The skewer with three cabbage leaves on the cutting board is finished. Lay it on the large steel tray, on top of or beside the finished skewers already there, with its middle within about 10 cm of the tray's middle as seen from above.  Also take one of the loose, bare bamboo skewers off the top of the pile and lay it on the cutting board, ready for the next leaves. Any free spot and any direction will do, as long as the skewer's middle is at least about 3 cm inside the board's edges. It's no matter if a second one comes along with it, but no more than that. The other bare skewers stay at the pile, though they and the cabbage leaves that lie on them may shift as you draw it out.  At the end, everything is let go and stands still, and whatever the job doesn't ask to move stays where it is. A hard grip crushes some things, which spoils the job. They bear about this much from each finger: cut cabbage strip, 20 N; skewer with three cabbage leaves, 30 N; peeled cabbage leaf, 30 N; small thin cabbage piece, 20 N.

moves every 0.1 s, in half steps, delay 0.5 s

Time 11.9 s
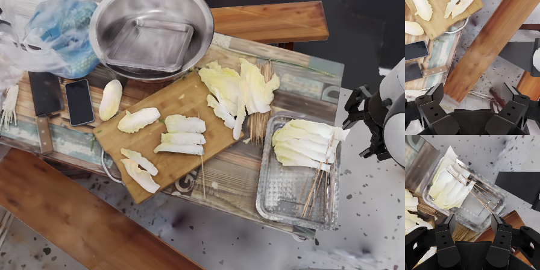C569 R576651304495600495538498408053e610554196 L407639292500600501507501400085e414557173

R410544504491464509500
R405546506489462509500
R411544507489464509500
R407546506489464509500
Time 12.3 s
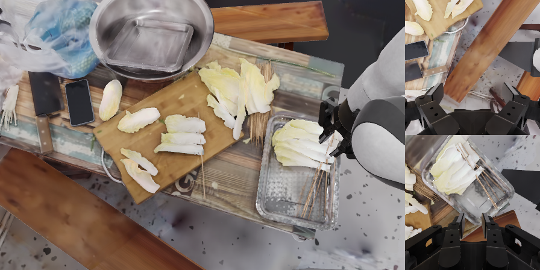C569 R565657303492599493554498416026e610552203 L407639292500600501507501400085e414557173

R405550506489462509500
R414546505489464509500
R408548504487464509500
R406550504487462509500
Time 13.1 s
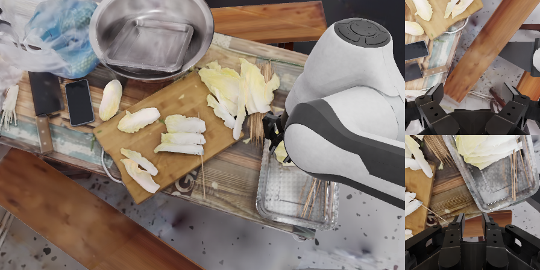C569 R541667302490598484581498442026e602549223 L407639292500600501507501400085e414557173

R408552502486464507500
R408558502486462507500
R418554503486466507500
R418562503484466505500
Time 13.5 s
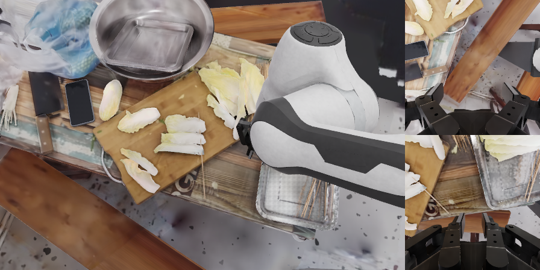C569 R530672302492597478590498457026e595549233 L407639292500600501507501400085e414557173

R420568503484464503500
R430566504486466503500
R438572506486470501500
R449572507488474499500
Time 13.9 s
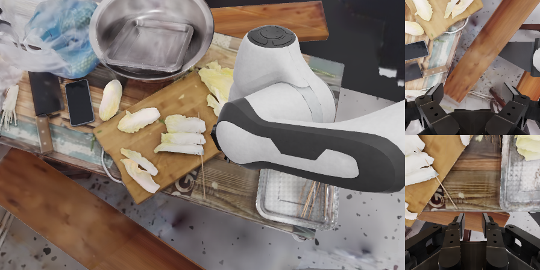C569 R519677303493596475596499471026e588552241 L407639292500600501507501400085e414557173

R459568510490476497500
R467562510494480498500
R475552508494482498500
R484544507496484498500
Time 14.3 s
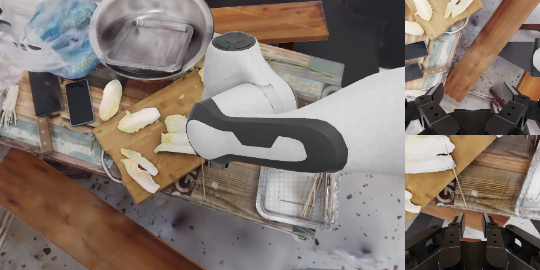C569 R507686302496595468599501488026e579558252 L407639292500600501507501400085e414557173

R488538507496486498500
R492534507498486498500
R492532505498488498500
R492532505498488498500
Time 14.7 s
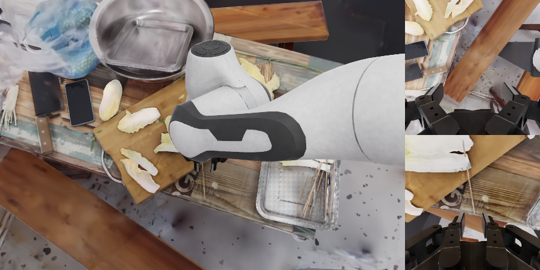C569 R502694303498594465600501496026e573563260 L407639292500600501507501400085e414557173

R492532505498488498500
R494530506498488498500
R496524506498490498500
R498520504498492498500
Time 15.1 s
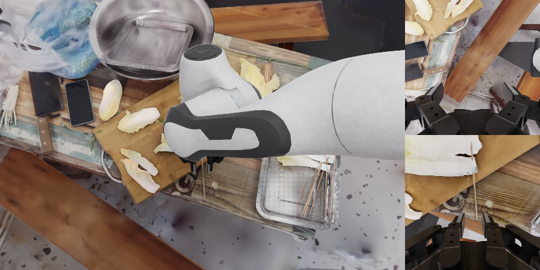C569 R500698304499593463600501500026e570566263 L407639292500600501507501400085e414557173

R498516504498492498500
R500512502498492498500
R500512502500492498500
R500512502
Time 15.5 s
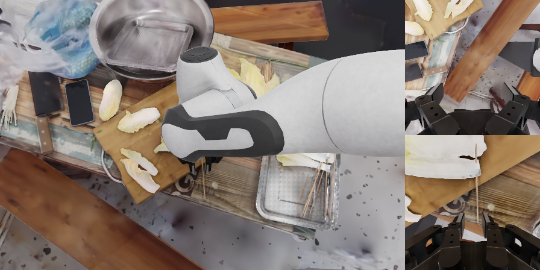C569 R499701304500593463600501502026e569568265 L407639292500600501507501400085e414557173

R498508500
R500506500
hold
hold
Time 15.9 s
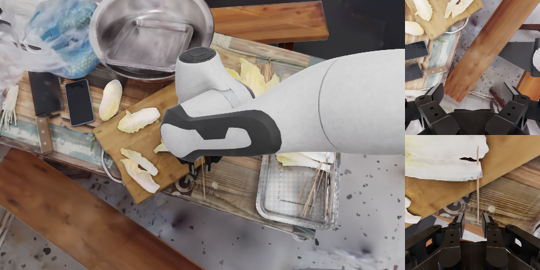C569 R498702304501593463600501504026e568569266 L407639292500600501507501400085e414557173

R502496500
R502496500
R502496500
R502496500
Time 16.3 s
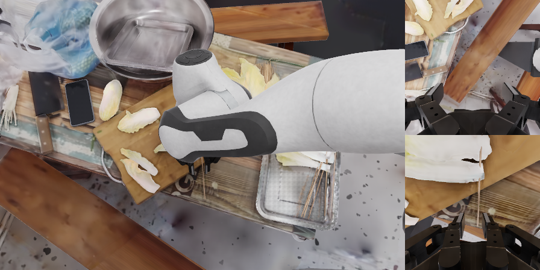C569 R498704304502593463600500506026e567570266 L407639292500600501507501400085e414557173

R502496500
R502496500
R502496500
R513512489500500500492
R521528479500500500492
R521544479500500500493
R517556483
R508554493
R504548496
R500538500
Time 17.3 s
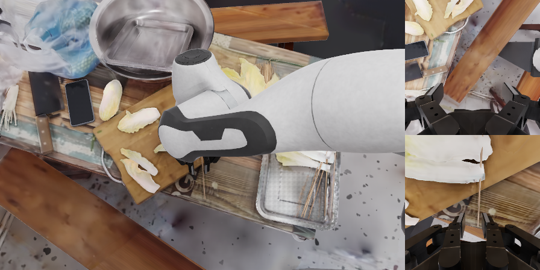C569 R498704304503593462600500507022e567571267 L407639292500600501507501400085e414557173

R500528502
R500520502
R498514502
R498512504
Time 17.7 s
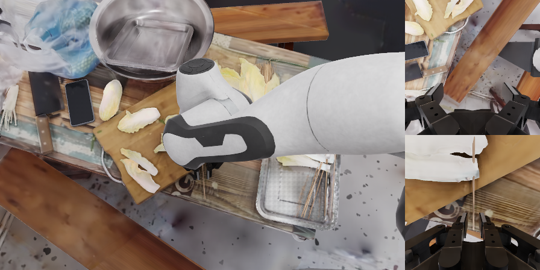C569 R501709302504592462600499507018e567572267 L407639292500600501507501400085e414557173

R498512502
R498512502
R500512500
R502510498
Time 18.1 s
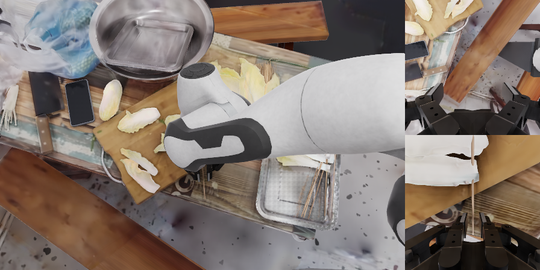C569 R501711302504592461600499507018e566573269 L407639292500600501507501400085e414557173

R502506498
R502502498500500500483
R500498498500500500483
R500498500500500500485
hold
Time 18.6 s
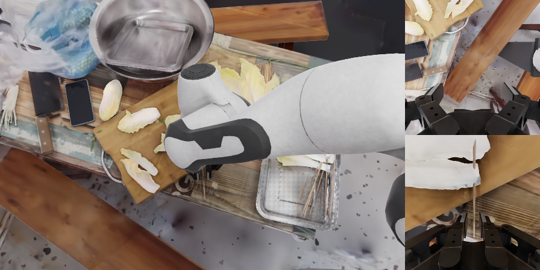C569 R500712302503593463600500507018e566573269 L407639292500600501507501400085e414557173

hold
hold
hold
hold
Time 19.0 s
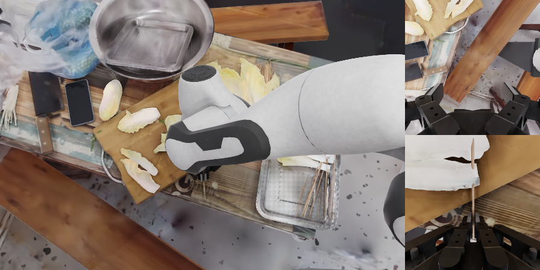C569 R501713302503593463600500507003e565574269 L407639292500600501507501400085e414557173

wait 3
R500482500
R500468500
R504440502
R510416505
R523398515498510500498
R537390524498520500498
R550400531498530498498
R558416532496536498498
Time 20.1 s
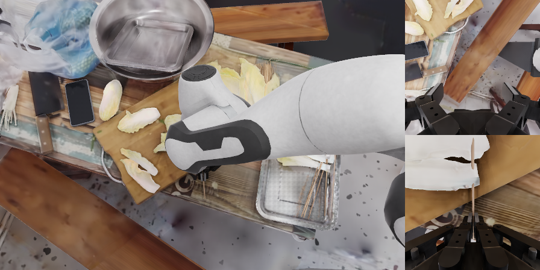C569 R500713302503593463600500507002e566573269 L407639292500600501507501400085e414557173

R543444513494530500498
R526468498494522500498
R509484485494514500498
R501490478494512500498
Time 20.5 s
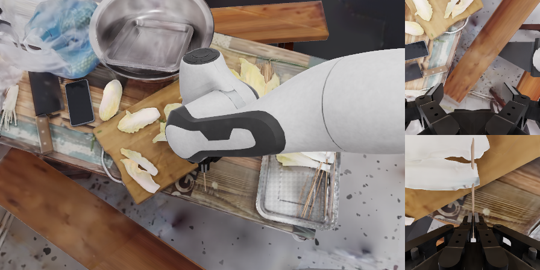C569 R501703305502593464600501506002e569569266 L407639292500600501507501400085e414557173

R497490480494510500498
R495490482494510500498
R497488486496508500498
R497488490
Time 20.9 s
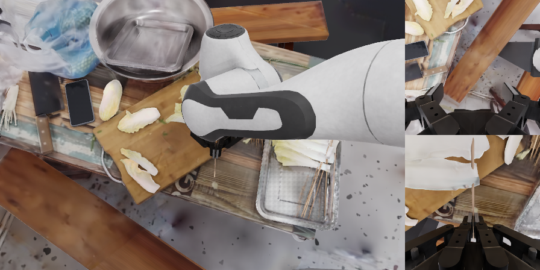C569 R508693312498594465600500495002e575564262 L407639292500600501507501400085e414557173

R498492492
R500494496
hold
hold
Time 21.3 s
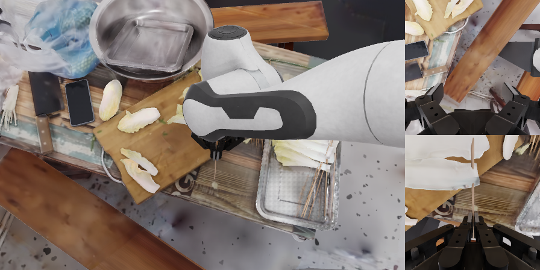C569 R508693310497593463600500492002e576563262 L407639292500600501507501400085e414557173

R500504502
R500504502
R500504502
R500504502
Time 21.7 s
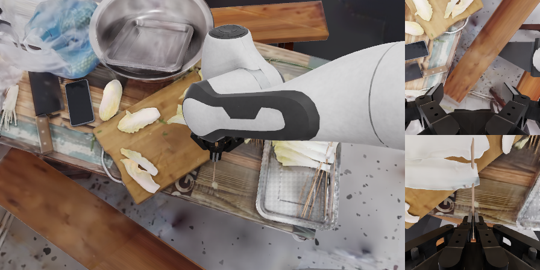C569 R508692309496593463600500490002e576563261 L407639292500600501507501400085e414557173

R500504502
R500502502
R500502504
R500502504
R527502490
R554500477504502500498
R554500477
R570492472506502502498
R580486467508502504498
R590484464510500505498
R574484471510500505498
R578484469510500505498
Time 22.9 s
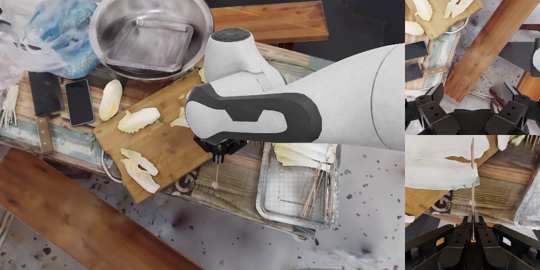C569 R511693307497592462599499489002e577562260 L407639292500600501507501400085e414557173

R580486467510498505498
R588488463510498507498
R574490471510498507498
R578490473510500505498
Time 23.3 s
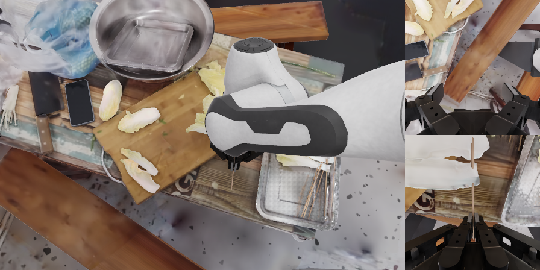C569 R521693303497593464599498487002e581558255 L407639292500600501507501400085e414557173

R584488473510500505498
R592490472510500505498
R575490479510498505498
R579490481510498507498
